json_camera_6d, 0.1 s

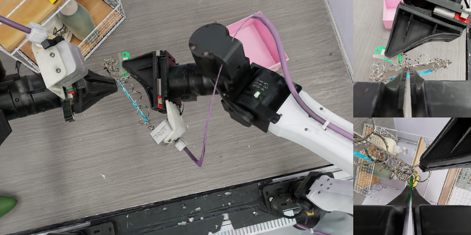R -89 -92 491, -95 6 32, -32 -11 -94, 4. L -119 -58 465, 86 -29 42, 39 90 -19, 2. Camera 764, 0 -18 -98
{"right": {"position": [-0.089, -0.092, 0.491], "rotation": [0.023, 0.992, -0.121, -0.325, -0.108, -0.940], "gripper": 0.004}, "left": {"position": [-0.119, -0.058, 0.465], "rotation": [0.328, -0.327, -0.886, 0.394, 0.900, -0.187], "gripper": 0.002}}

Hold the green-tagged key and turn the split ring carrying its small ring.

{"right": {"position": [-0.073, -0.094, 0.522], "rotation": [-0.008, 0.989, -0.146, -0.371, -0.138, -0.918], "gripper": 0.000}, "left": {"position": [-0.118, -0.055, 0.436], "rotation": [0.244, -0.231, -0.942, 0.365, 0.922, -0.131], "gripper": 0.000}}
